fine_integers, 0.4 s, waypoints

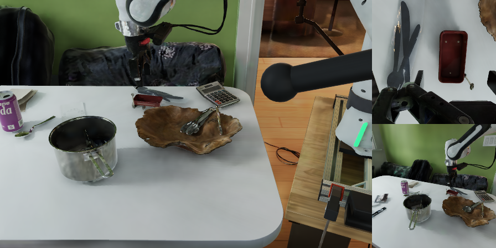R 684 15 108, -9 -4 -100, -22 98 -2, 88. Camera 95 959 631, 35 -77 -53, -91 -42 0
68428,1466,10828,3339,-30318,506,8800

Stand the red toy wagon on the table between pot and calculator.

67379,1592,13371,3234,-30124,288,8791
